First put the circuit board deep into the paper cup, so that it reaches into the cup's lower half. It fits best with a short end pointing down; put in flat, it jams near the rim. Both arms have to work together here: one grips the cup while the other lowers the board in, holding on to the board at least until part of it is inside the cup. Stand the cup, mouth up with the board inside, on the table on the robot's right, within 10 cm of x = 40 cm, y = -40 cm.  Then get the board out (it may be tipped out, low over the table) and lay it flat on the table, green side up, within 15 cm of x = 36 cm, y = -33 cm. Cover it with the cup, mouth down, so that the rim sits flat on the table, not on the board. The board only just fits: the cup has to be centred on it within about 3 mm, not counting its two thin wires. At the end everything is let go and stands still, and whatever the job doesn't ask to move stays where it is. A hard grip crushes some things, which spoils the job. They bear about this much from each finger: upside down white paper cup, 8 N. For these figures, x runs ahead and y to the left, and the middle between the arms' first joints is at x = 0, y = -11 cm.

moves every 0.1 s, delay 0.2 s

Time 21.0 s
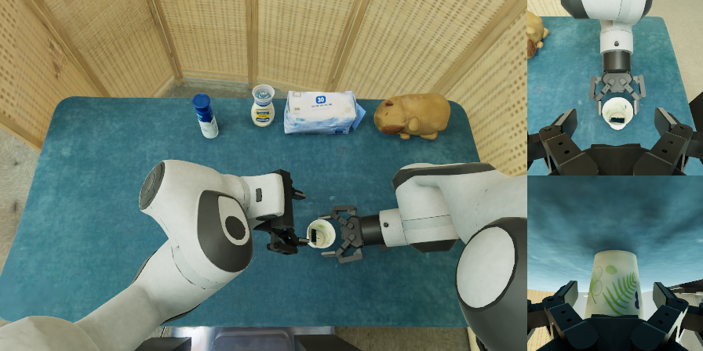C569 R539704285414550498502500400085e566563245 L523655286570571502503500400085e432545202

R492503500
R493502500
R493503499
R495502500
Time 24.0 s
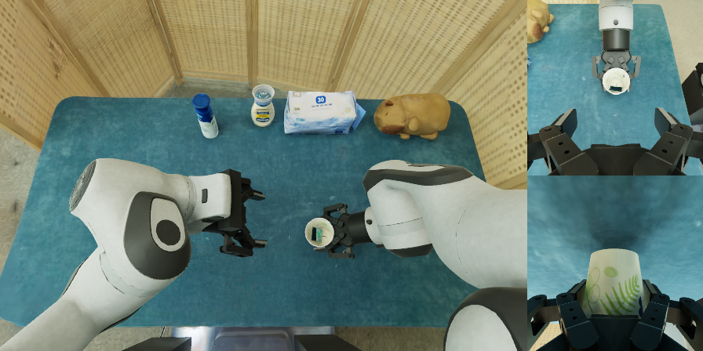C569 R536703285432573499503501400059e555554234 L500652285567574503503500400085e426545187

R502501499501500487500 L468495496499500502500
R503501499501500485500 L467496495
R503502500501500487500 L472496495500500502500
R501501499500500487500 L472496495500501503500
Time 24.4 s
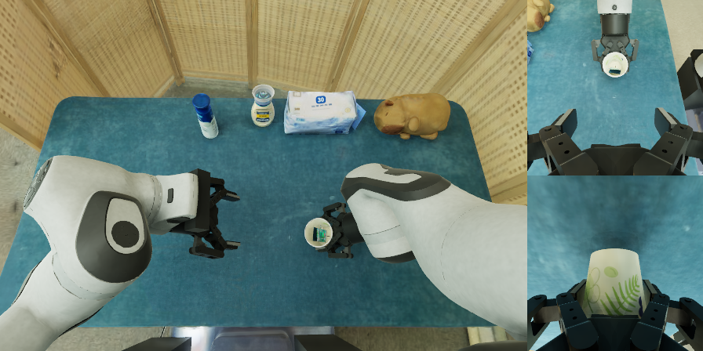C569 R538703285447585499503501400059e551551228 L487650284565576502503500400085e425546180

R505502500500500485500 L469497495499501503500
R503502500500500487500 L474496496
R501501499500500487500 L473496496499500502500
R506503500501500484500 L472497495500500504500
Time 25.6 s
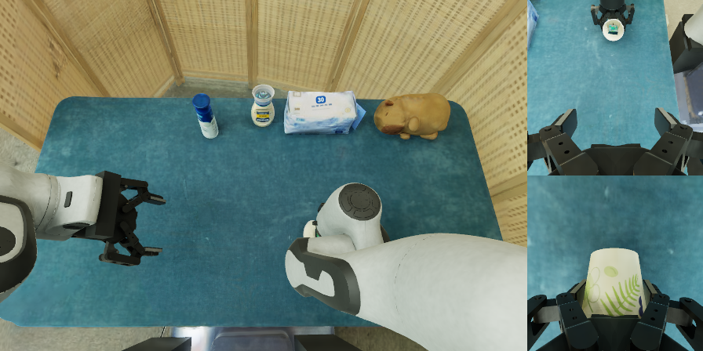C569 R542705285504600499503499400059e544549224 L451645281556583502503500400085e425550168

R510500504504500470500 L476496497500500504500
R509499506504500471500 L478497496499501504500
R505499505503500476500 L479497497499500503500
R501500502501500481500 L480497498499500503500
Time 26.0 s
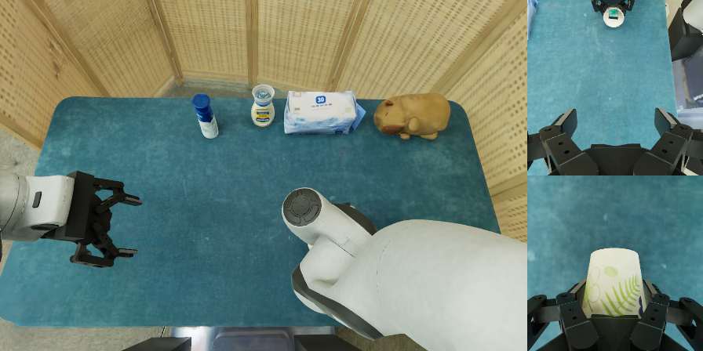C569 R545705284538593501503499400059e541550226 L441644280552585502503500400085e426551167

R503500502501500482500 L482498498
R501500502501500489500 L490498498499501502500
R500500502500500489500 L491499498
R503497501500500487500 L491499498499500503500
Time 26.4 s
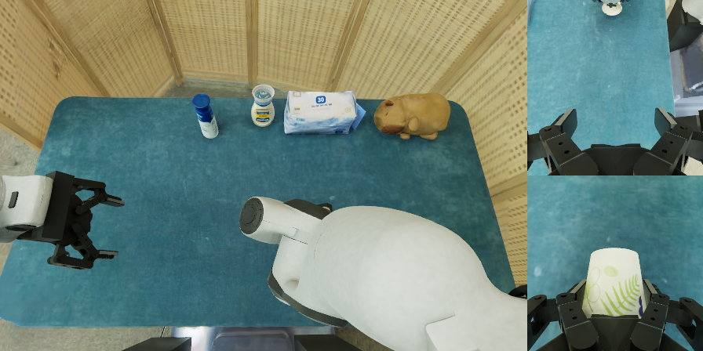C569 R546704285562578502503500400059e532553230 L433643279549587502503500400085e427551166

R499498502501499487500 L490499499e505500501
R496500501501499489500 L492499499500500502500
R503498500500501488500 L494499498500500502500
R501498502500500487500 L493499498
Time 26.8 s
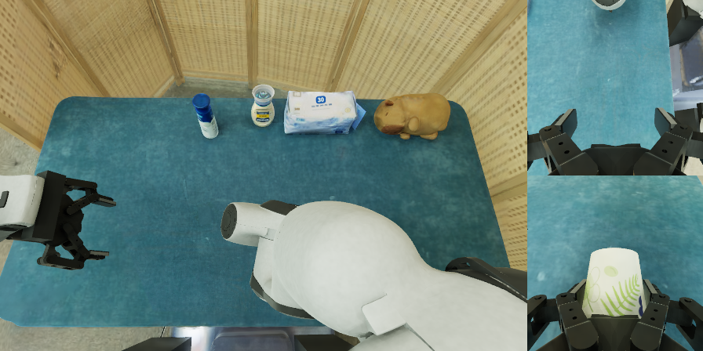C569 R546703285574567503504500400059e526557234 L430642279546589501503500400085e428551166

R497499501501500485500 L492499498499500503500
R498498500501500482500 L492500498499500504500
R498500501500500489500 L496499499
R497502501
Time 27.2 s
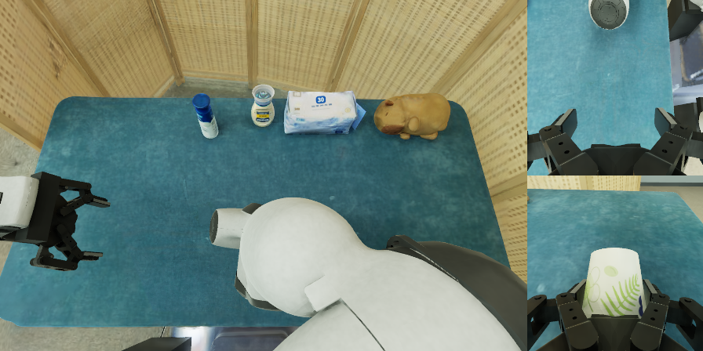C569 R547701285587549503504500400059e519561238 L427642279543590502503500400085e429551166

hold
hold
R500502500
R500502500
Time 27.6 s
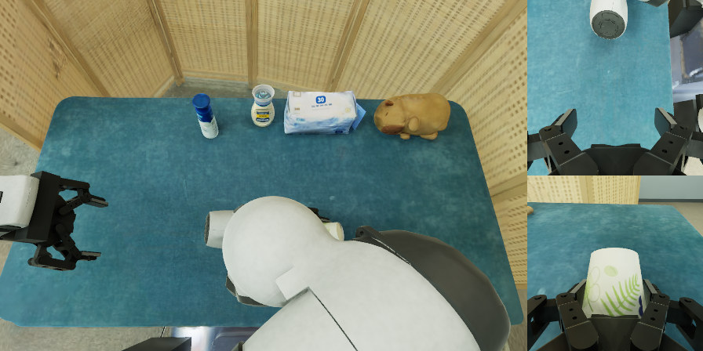C569 R547701285590544503503500400059e515564240 L426642279542591502503500400085e429551166

Re495502499
Re495501498
hold
hold
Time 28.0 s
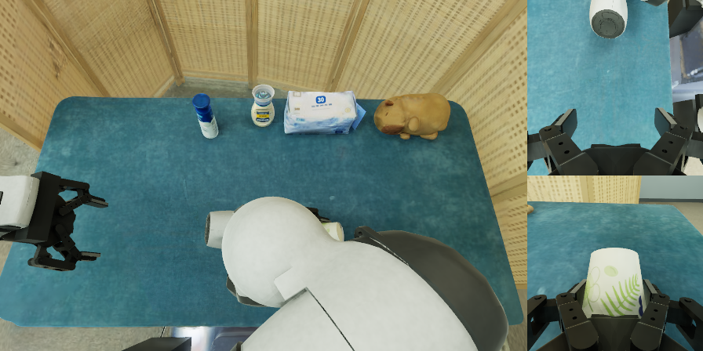C569 R547701285590544503504500400059e515565240 L426642279542591501503500400085e429551166

hold
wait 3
R508500501
R515500501
R521501501
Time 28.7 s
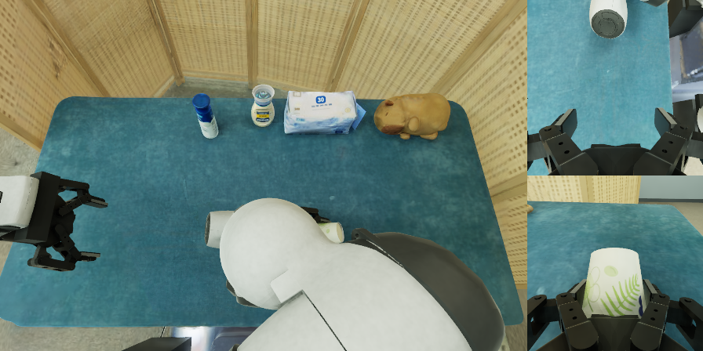C569 R547701285590544503503500400059e514565240 L426642279542591501503500400085e429551166

R520500501
R519499502
R518499502
R508491513501500497500
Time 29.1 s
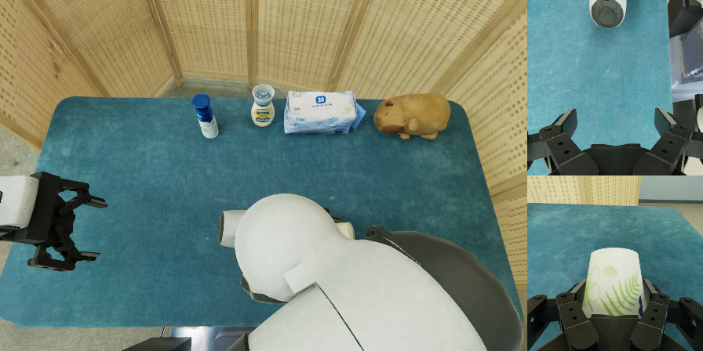C569 R555702285590544502503499400059e516564241 L426642279542591501503500400085e429551166

R498481524501500494500
R485484532501500492500
R481496529500500492500
R483504526500500492500
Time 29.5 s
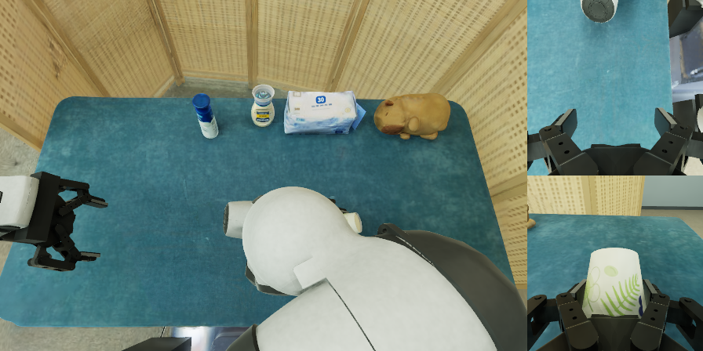C569 R557697292592539503503500400059e516565242 L426642279542591501503500400085e429551166

R484501526500500492500
R487501522500501494500
R489505517500501496500
R492512510
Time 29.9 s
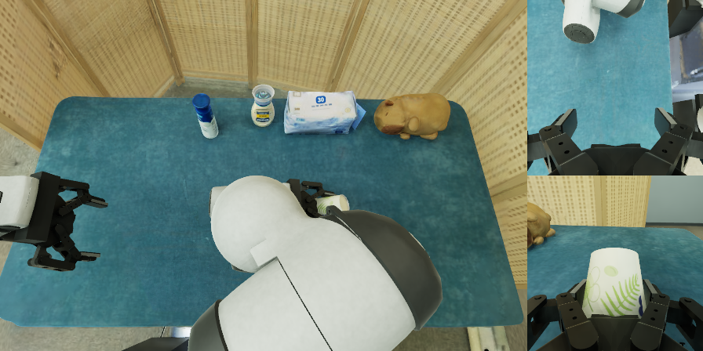C569 R551697304596529503504500400059e509574247 L426642279542591501503500400085e429551166

R494514507
R493509503
R492504501
R490504500
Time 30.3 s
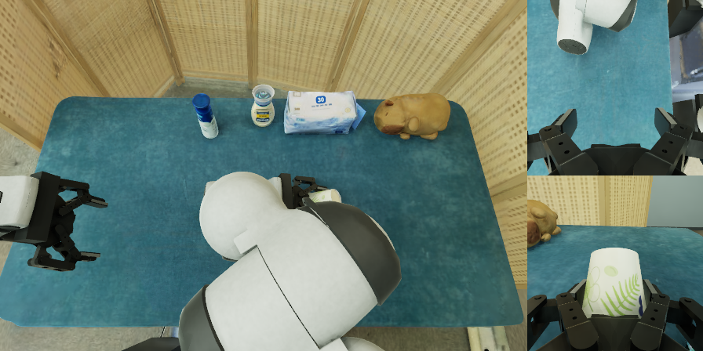C569 R548701308597526503503499400059e505580250 L426642279542591501503500400085e429551166

R490505500
R492505500
R493506500
R495505499
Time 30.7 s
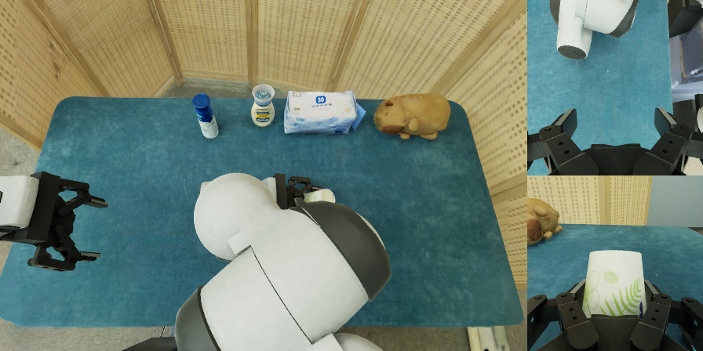C569 R544703308597526503503499400059e504582251 L426642279542591501503500400085e429551166

R496505499
R498504499
R500503499
R498498499500500502519
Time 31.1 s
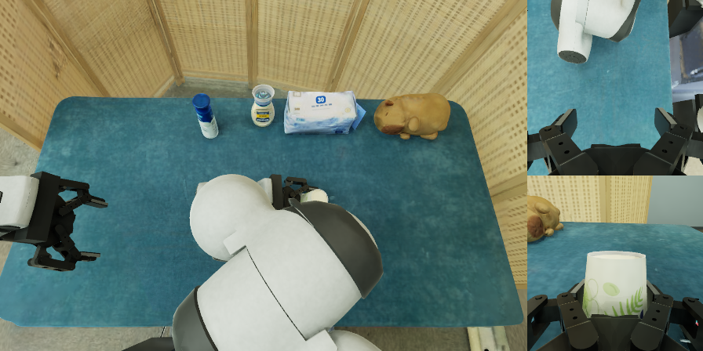C569 R542704308596526503503499400059e503583251 L426642279542591501503500400085e429551166

R495495500500500505519
R493491500500500507516
R493489499500500506508
R497495499500500503500
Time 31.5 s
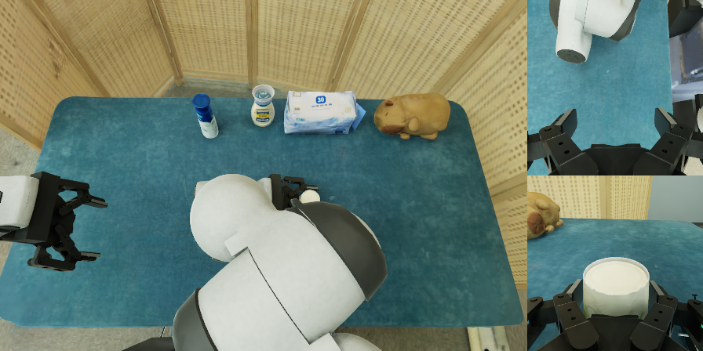C569 R541703308595530503503500400074e504582250 L426642279542591501503500400085e429551166

hold
hold
hold
hold
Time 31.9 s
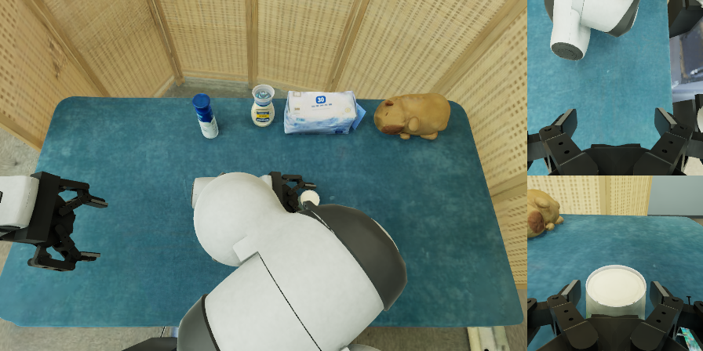C569 R540701308594534503503500400078e506578249 L426642279542591501503500400085e429551166

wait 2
R502499500
R504500500
R504500500
hold
R500499500500499500476
R500499500500499500476
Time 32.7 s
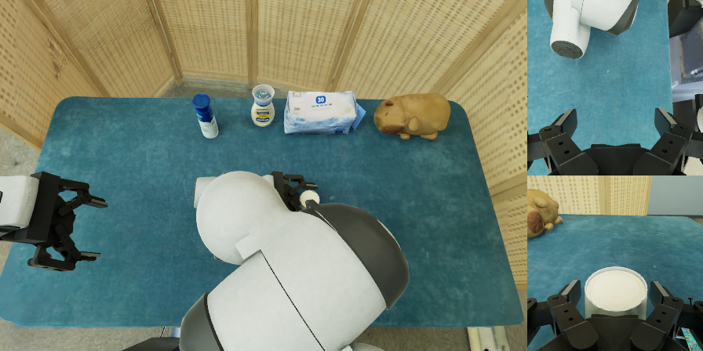C569 R541702308594534503503500400078e506578249 L426642279542591501503500400085e429551166

R500500499500500500479
R500500500500500500488
hold
hold
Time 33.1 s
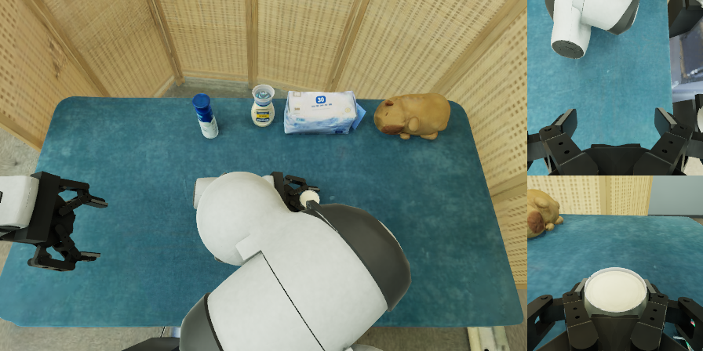C569 R541701308594534503503500400056e507577249 L426642279542591501503500400085e429551166

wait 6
R500483497
R500466495
R499469480
R499487468
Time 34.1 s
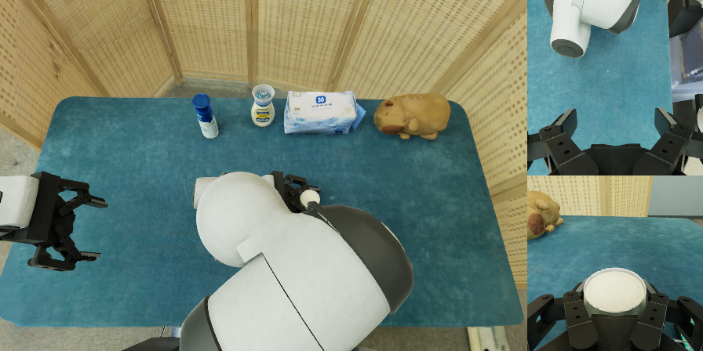C569 R541698308594534503503500400054e507576248 L426642279542591501503500400085e429551166

R501503472
R500501480
R499496484
R500496479
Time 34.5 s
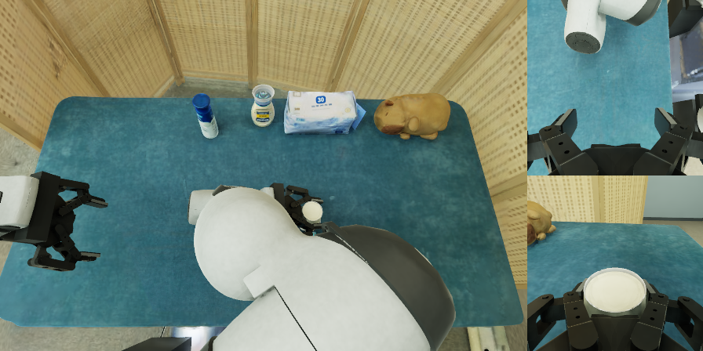C569 R540693298594534503504499400054e510568241 L426642279542591501503500400085e429551166

R499499484
R500499489
R500498492
R500498491
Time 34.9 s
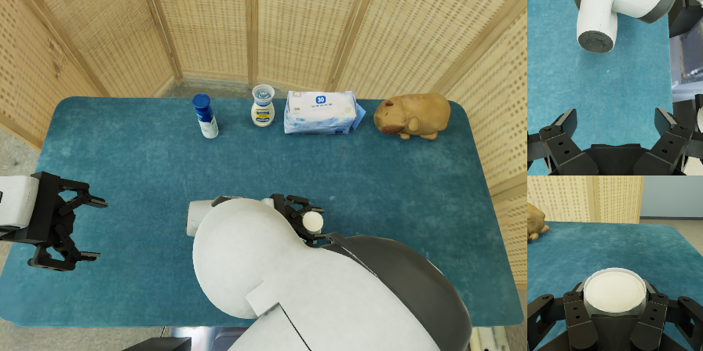C569 R540692291594534503504499400054e510566238 L426642279542591501503500400085e429551166

R499498491
R499499492
R499498492
R499498493
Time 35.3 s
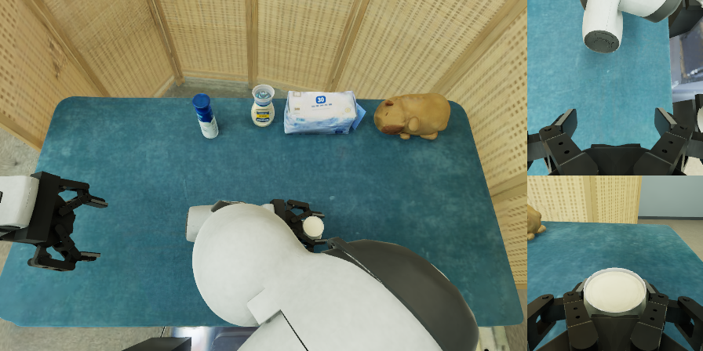C569 R540692288594534503503499400054e511565237 L426642279542591501503500400085e429551166

R500498495
R500499498
hold
hold
